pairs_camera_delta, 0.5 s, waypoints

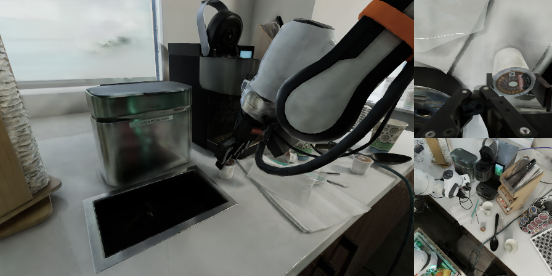R 51 61 529, -34 70 63, -68 27 -68, 50. Camera 315, 4 -91 -41

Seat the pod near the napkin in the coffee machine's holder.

position x=+11 y=-57 z=-29 rotation rx=+0.0 ry=+0.2 rz=+0.1 grip=-40
